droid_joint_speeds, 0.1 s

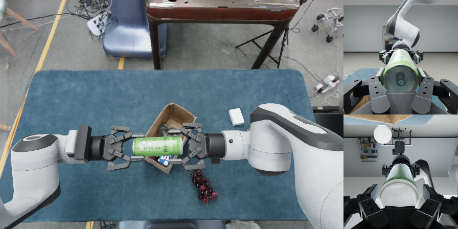R joints -10 3 7 -147 85 87 -15, 391 -15 291, -5 100 0, -100 -5 0, 78. L joints -28 1 42 -151 -81 84 107, 386 80 289, 6 -100 1, -100 -6 0, 54. Camera 245 -16 875, 39 0 -92, 3 -100 1

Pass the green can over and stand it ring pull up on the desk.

[0.02, -0.01, -0.02, -0.01, 0.00, 0.00, 0.00, 0.08, 0.00, 0.00, 0.00, 0.00, 0.00, 0.00, 0.00, 0.84]
